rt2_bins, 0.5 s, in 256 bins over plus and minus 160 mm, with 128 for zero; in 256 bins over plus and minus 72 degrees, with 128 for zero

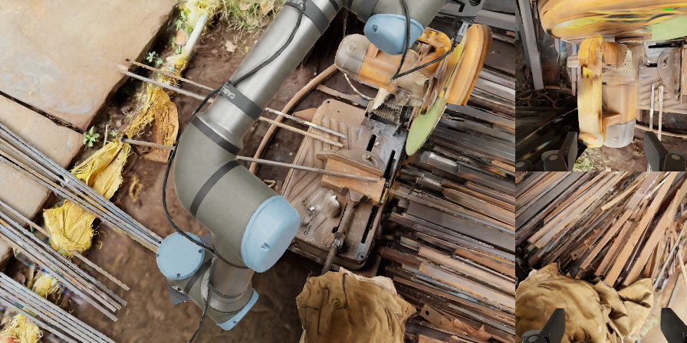R 375 -276 598, 47 0 -88, 2 -100 1, 88. L 622 457 701, 25 27 -93, -64 -68 -37, 65. Camera 112 -20 1420, 12 35 -93, 94 -34 0

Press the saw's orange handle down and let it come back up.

0 128 128 128 128 128 128 0 147 130 126 128 128 128 63
